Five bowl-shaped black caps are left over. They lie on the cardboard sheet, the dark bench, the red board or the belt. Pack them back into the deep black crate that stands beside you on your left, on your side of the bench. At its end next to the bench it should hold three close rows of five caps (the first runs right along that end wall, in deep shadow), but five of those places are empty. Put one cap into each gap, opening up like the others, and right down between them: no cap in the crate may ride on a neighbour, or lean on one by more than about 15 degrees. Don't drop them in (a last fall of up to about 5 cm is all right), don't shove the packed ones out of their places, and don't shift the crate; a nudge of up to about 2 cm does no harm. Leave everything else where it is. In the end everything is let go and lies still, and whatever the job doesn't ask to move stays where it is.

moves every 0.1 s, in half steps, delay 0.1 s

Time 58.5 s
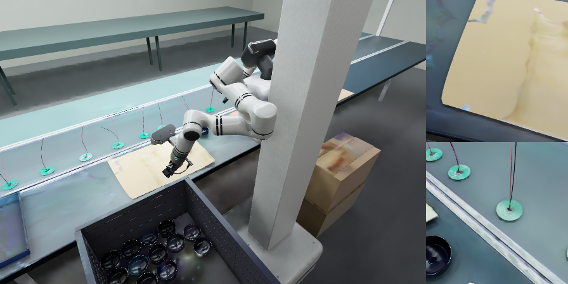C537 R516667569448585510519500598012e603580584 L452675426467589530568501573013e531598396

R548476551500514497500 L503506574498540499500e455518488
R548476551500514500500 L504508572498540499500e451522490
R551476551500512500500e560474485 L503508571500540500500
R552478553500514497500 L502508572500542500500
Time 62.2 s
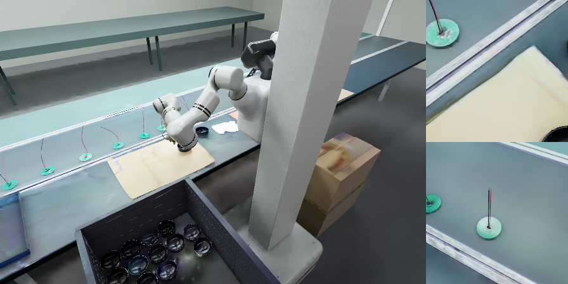C537 R542655595454586520540500591012e629564573 L451688493502590543600501493025e473619411

L500514500
L498514499
L500514497
L501512498
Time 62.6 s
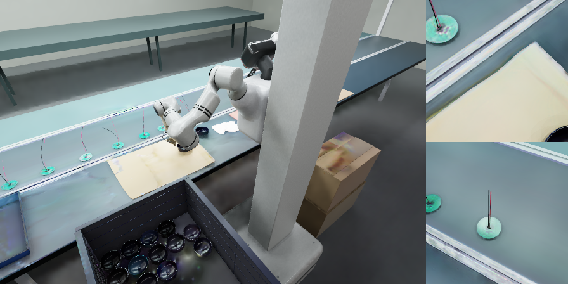C537 R542655595454586520540500591012e629564573 L451691493502590543600501493025e474620412

L501512498
L498508499
L498504499
hold
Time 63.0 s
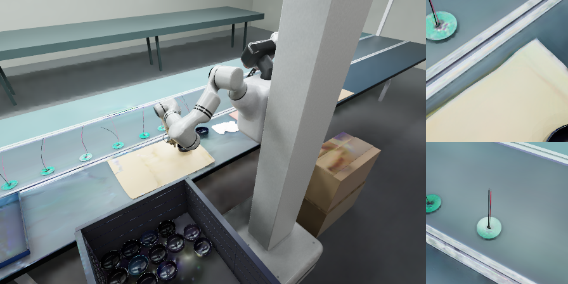C537 R542655595454586520540500591012e629564573 L451692493502590543600501493025e474621412

hold
L498500499500500500475
L498500499500500500475
L500500500500500500486
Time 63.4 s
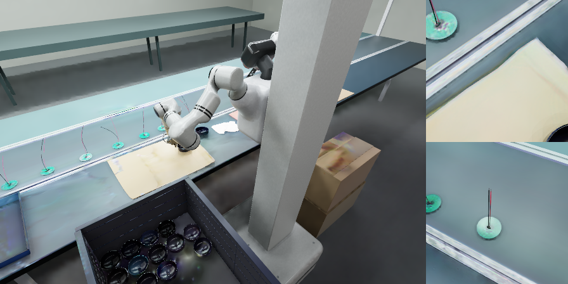C537 R542655595454586520540500591012e629564573 L451692493502590543600501493004e474621412

hold
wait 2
L500472500
L500444500
L497432497
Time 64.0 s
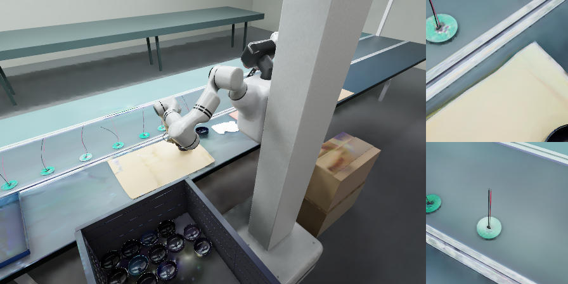C537 R542655595454586520540500591012e629564573 L451687493502590544600501494004e473619411

L498432499
L498460499
L498488499
hold
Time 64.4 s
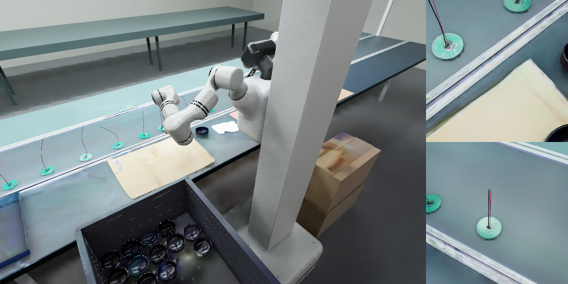C537 R542655595454586520540500591012e629564573 L451678493502590543600501493004e471614409

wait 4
L499496470500492500497
L500490442500486500497
L500494426500484500497
L501492428500484500497
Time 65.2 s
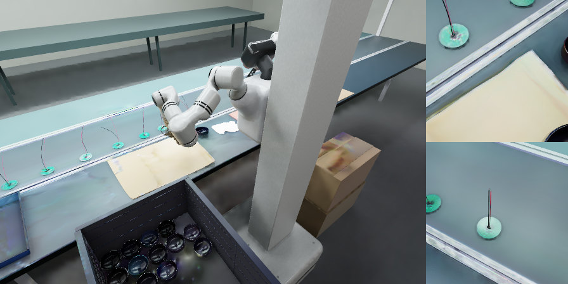C537 R542655595454586520540500591012e629564573 L451676484498590544600502500004e478611404

L503492426500482497497
L503492429501482498497
L503494429501482498497
L504494427501482498497
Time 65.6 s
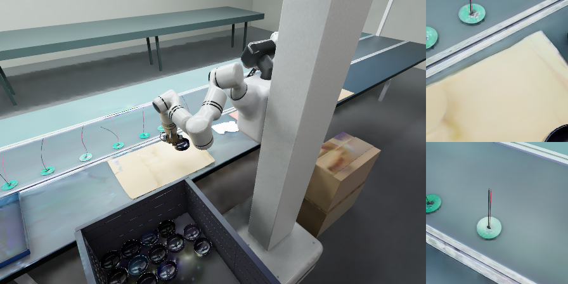C537 R542655595454586520540500591012e629564573 L451674470494590544599501511004e491607396

L500494429500482500497
L501494428500482500497
L501492428501482498497
L503494429500482497497
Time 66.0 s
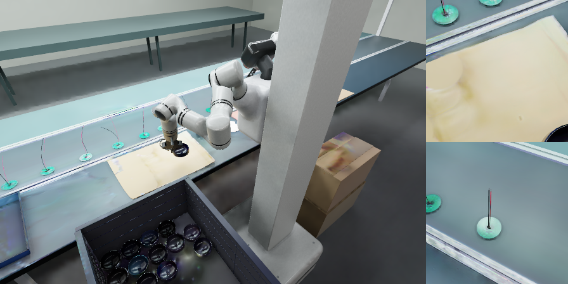C537 R542655595454586520540500591012e629564573 L451672455488589543597502523004e504603393

L506494429500482497497
L505494426501482498497e556498503
L506496429500482500497e551502504
L507498430501482498497
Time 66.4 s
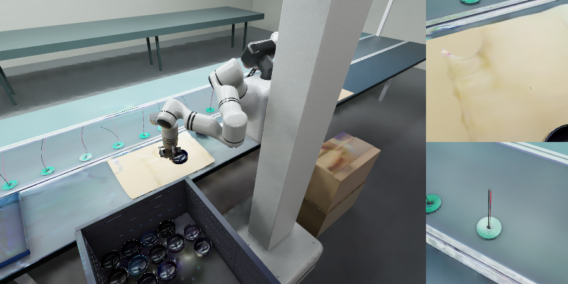C537 R542655595454586520540500591012e629564573 L451671441484590541594501534004e514601392

L507498427501482498497
L506498429500482500497
L507500430500482500497
L508502428501482498497
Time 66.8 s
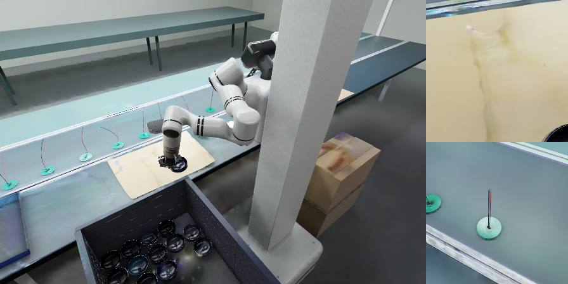C537 R542655595454586520540500591012e629564573 L452670426479589540590501544004e520600393

L507504430501482498497
L509508431500482500497
L510512430500482500497
L509514431500482500497
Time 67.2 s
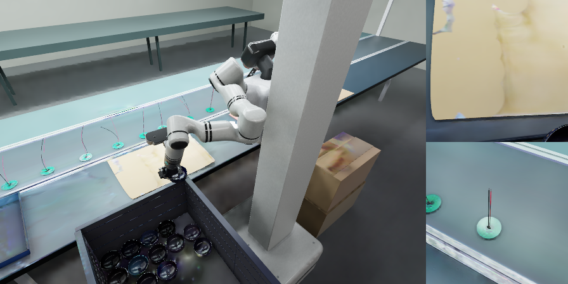C537 R542655595454586520540500591012e629564573 L453672412475589537584501555004e524600394

L508526438500480500497
L509538440500480500497
L510542442501480498497
L504554464501480498497
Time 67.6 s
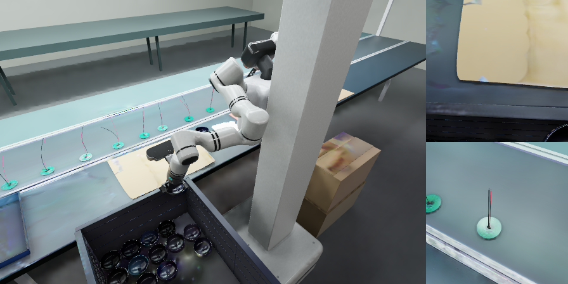C537 R542655595454586520540500591012e629564573 L455678399470589533575501566004e526603395

L503568481498482499497
L506570490498484499497
L505570497500484500497
L506574508501484498497
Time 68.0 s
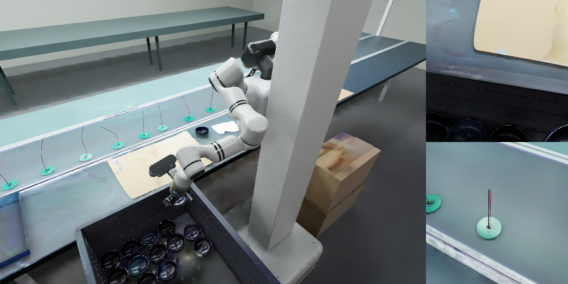C537 R542655595454586520540500591012e629564573 L455691396466590528567502574004e527609398

L507572514500484497497
L505570515498486499497e508548531
L506572521498488499497e507550532
L506570524501488498497
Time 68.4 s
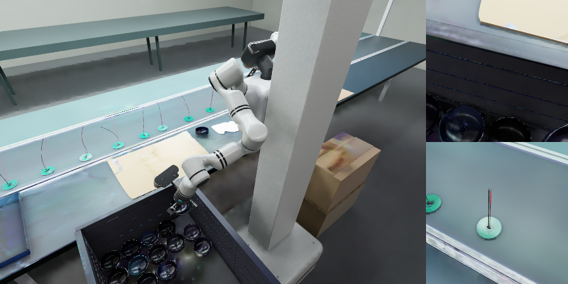C537 R542655595454586520540500591012e629564573 L456705399465590524559502581004e528617403

L504570520501492498497
L502566513
L502556513
L502544510
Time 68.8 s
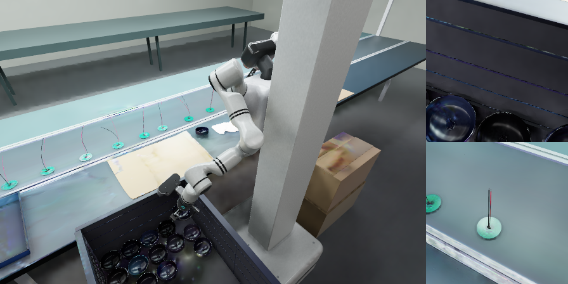C537 R542655595454586520540500591012e629564573 L456718401464590523556501583004e527623407

L502528507
L502522504
L503524503
L503524503
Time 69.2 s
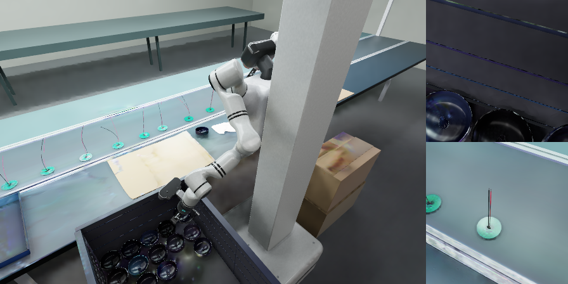C537 R542655595454586520540500591012e629564573 L456723402464591523556501583004e525626408

L500520503
L500516503
L500514503
L502514501
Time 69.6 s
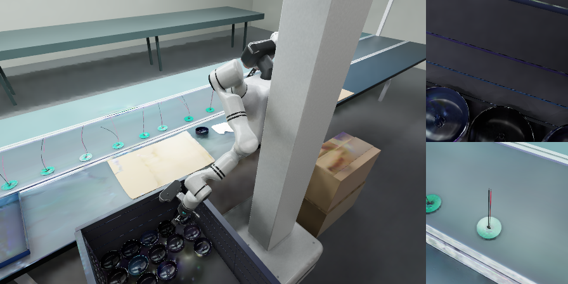C537 R542655595454586520540500591012e629564573 L456726402465591523556501583004e523627409

L500514500
L500512500
L500506500
hold
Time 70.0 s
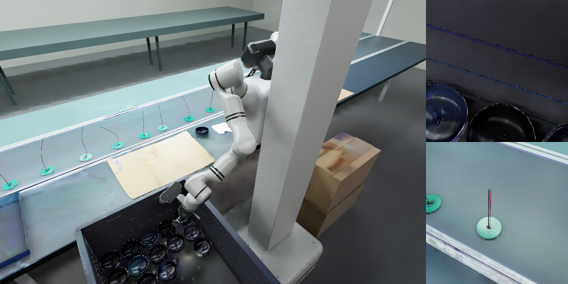C537 R542655595454586520540500591012e629564573 L456728402465591523556501583004e522628409

hold
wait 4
L500502500500498500514
L500502500500498500510
L502500501500500500507
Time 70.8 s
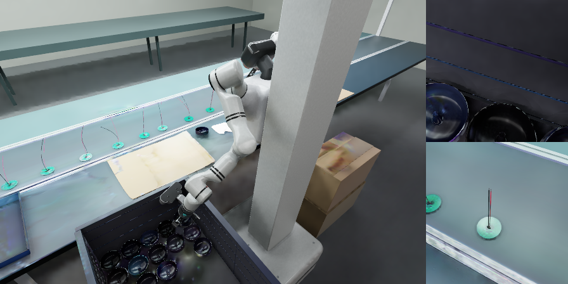C537 R542655595454586520540500591012e629564573 L456728402464590523555501583013e522628410

hold
hold
hold
L501468498
L501436498
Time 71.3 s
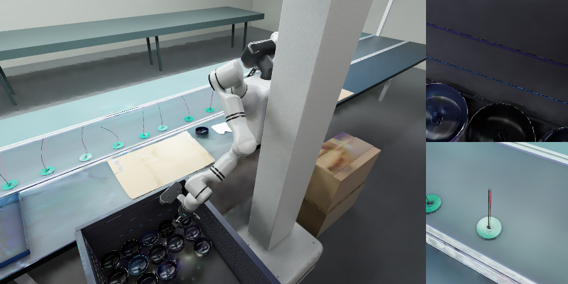C537 R542655595454586520540500591012e629564573 L456724403464590523555500583013e525625408

L505408491494494492500
L507392485489488485500
L507386485486490483500
L512388492486490480500
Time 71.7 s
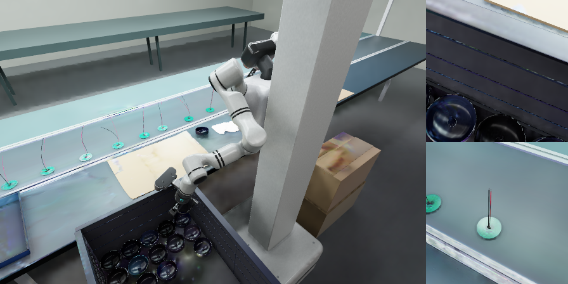C537 R542655595454586520540500591012e629564573 L456705402470594517547499588013e528617403

L509386505486490480500
L510386513487488478500
L503400537487486478500
L495414559488486480500
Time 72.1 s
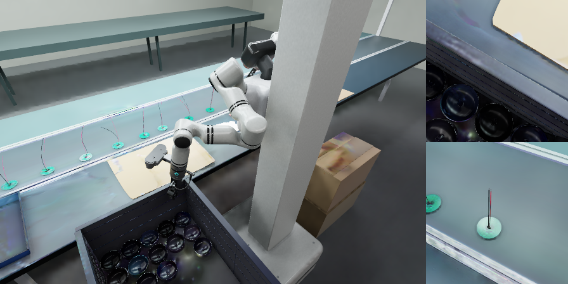C537 R542655595454586520540500591012e629564573 L457680408485599505533500594013e520605395

L487444571493492484500
L485466566495494488500
L487476565495496488500
L487484568496496489500e404506508
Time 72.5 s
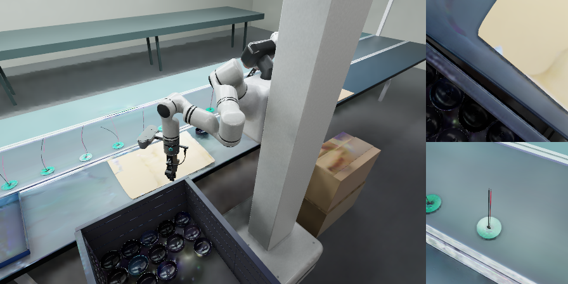C537 R542655595454586520540500591012e629564573 L455673420494600501525501597013e504601392

L486490572497496492500e406512517
L489492572498494493500
L489494572498496493500
L493496573498496493500
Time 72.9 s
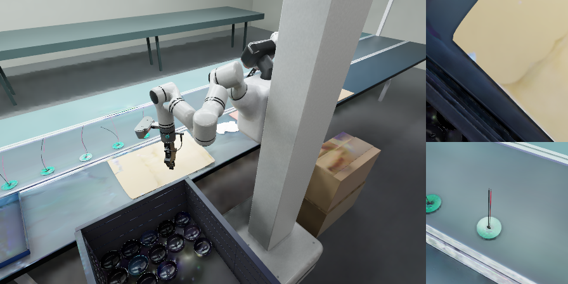C537 R542655595454586520540500591012e629564573 L453672434500600499519501598013e487602396

L493496573500494494500
L497498571500494497500
L500502574500494497500
L502502572500496497500
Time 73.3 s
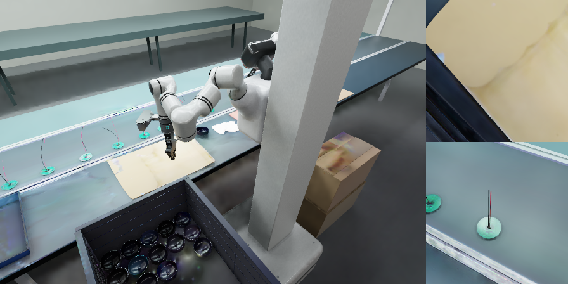C537 R542655595454586520540500591012e629564573 L453672449504600498512501599013e472604404

L503500571501496498500
L507502572500494500500e446498551
L510504572500494500500e449496554
L513500571502496501500
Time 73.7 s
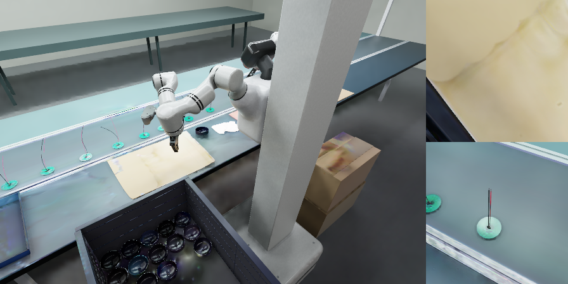C537 R542655595454586520540500591012e629564573 L455673463505600498505501600013e461606415

L516502571500494500500
L520504569500494500500
L524504570502494501500
L529504567500494503500e470502569
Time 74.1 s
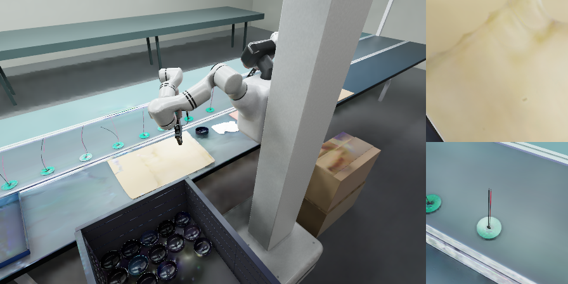C537 R542655595454586520540500591012e629564573 L459674477505600499498501600013e454608428

L529504567500496503500e472498570
L529502567502496504500
L535502567502494504500
L539502562500496503500
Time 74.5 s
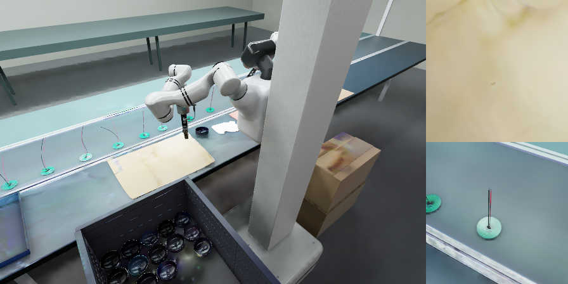C537 R542655595454586520540500591012e629564573 L466675490503600499491501600013e450610443

L541502563500496503500
L542504562500494503500e497496584
L542504559500494503500e499490581
L540502561500494506500
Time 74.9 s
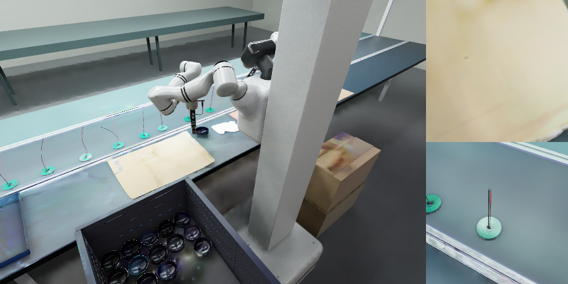C537 R542655595454586520540500591012e629564573 L474676502501600498485502599013e450611460

L545502562500496506500
L546502557499496504500
L545504555499494504500
L547504556500494506500e528484579
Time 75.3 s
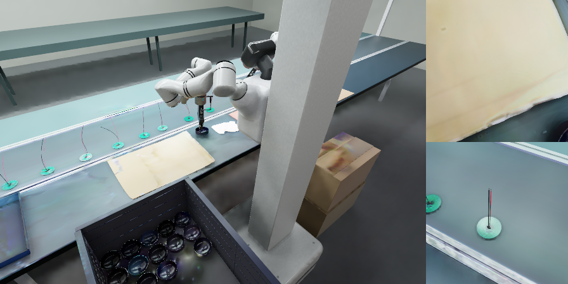C537 R542655595454586520540500591012e629564573 L484677515496600498478501598013e454611477

L544502550499496504500e528478572
L528500535
L525502526500498503500
L520502525499496504500
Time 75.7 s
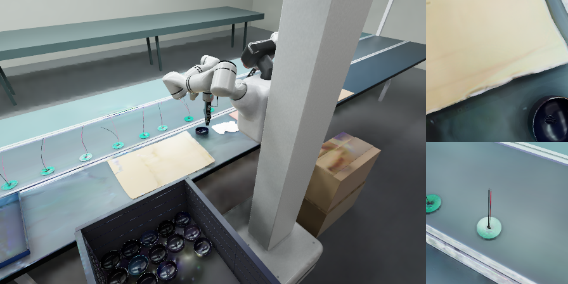C537 R542655595454586520540500591012e629564573 L490677522494600498476501597013e459609488

L522502524499498504500
L517502520
L514500514499498502500e509482521
L510500513e506480518
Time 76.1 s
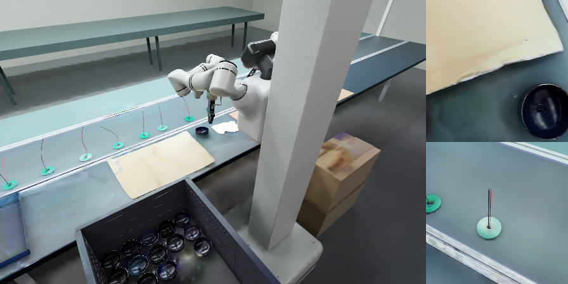C537 R542655595454586520540500591012e629564573 L493677526493600497474501597013e462608492

L505500512
L506500508
L509500508499498502500
L508502509
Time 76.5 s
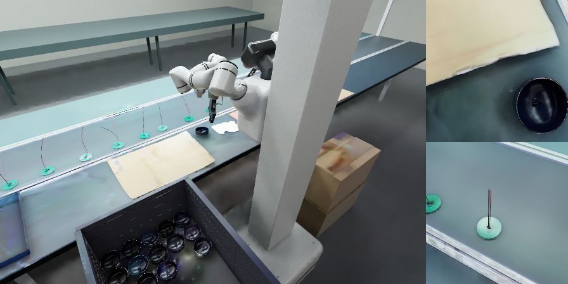C537 R542655595454586520540500591012e629564573 L495677528493600497473501596013e464606495

L506502508
L505500504
L502500501
hold
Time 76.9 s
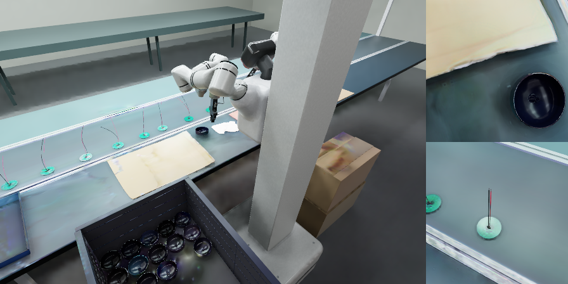C537 R542655595454586520540500591012e629564573 L496677529492600496473501596013e465606496

hold
L475508484500500503513
L450516466499500504513
L445516463499498504508
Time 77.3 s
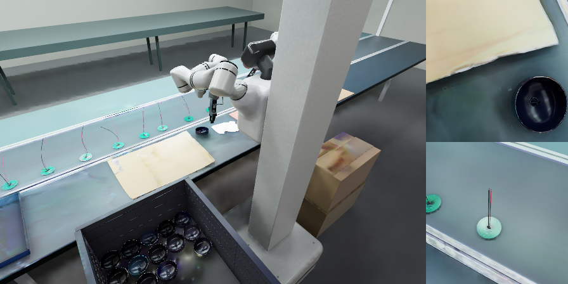C537 R542655595454586520540500591012e629564573 L491679526491600496473501596024e463607493

L458530472
L468542478499500502500
L476542482
L482532487499498502500
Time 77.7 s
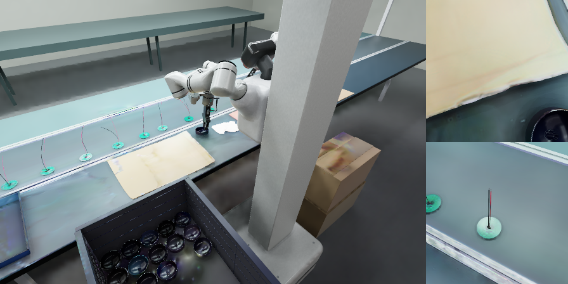C537 R542655595454586520540500591012e629564573 L485686521490599496473501596025e459610486

L488528492
L494526498
L500522497
L501518498
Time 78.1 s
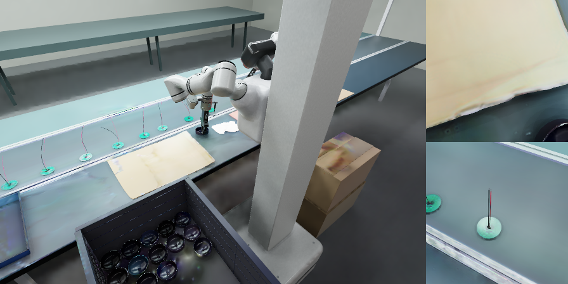C537 R542655595454586520540500591012e629564573 L483691521489599496472501596025e458612484

L501514498
L501514498
L500514497
L498512499
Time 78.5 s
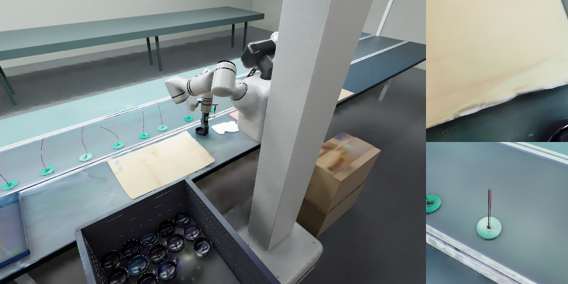C537 R542655595454586520540500591012e629564573 L483693521489599496472501596025e459614484

L498512499
L501508498
L501504498
hold
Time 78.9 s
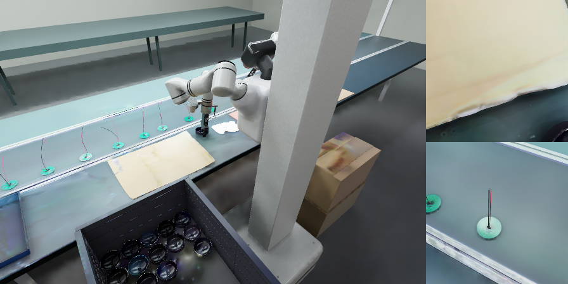C537 R542655595454586520540500591012e629564573 L483695521489599496472501596025e459614483

hold
L498500499500500500475
L498500499500500500475
L498500499500500500486
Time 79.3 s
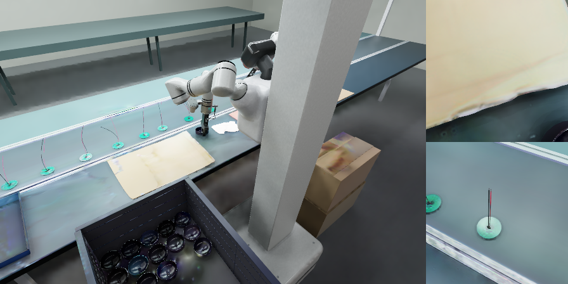C537 R542655595454586520540500591012e629564573 L483695521489599496472501596002e459614483

L500500500
hold
hold
L500472500
L500444500
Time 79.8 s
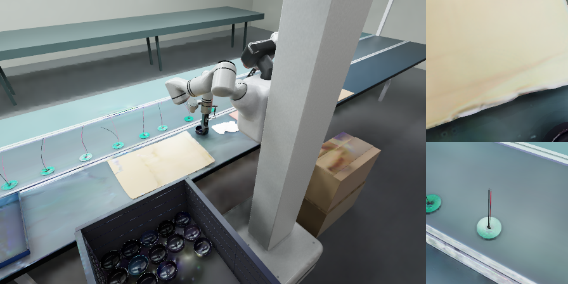C537 R542655595454586520540500591012e629564573 L483693520489599495472502596002e459613484

L497430503
L497430500
L499460502
L499488502
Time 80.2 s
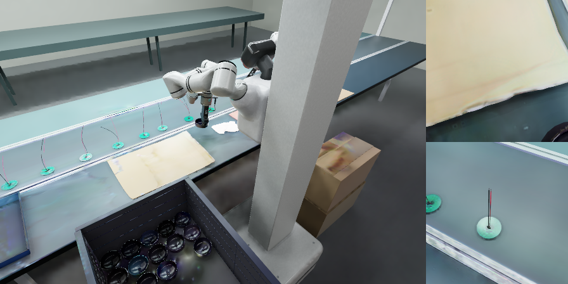C537 R542655595454586520540500591012e629564573 L483681521489599496472501596002e457608485

hold
hold
L482496474501496498499
L466494450501494496499
L456496441500490494499
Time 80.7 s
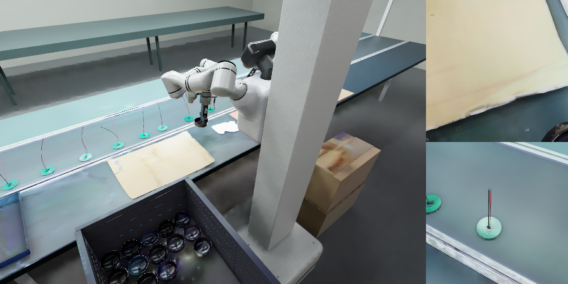C537 R542655595454586520540500591012e629564573 L479680514491600496470501595002e453607478

L457496442501490493499
L457496440504490493499
L458496438502490494499
L459496437501490496499
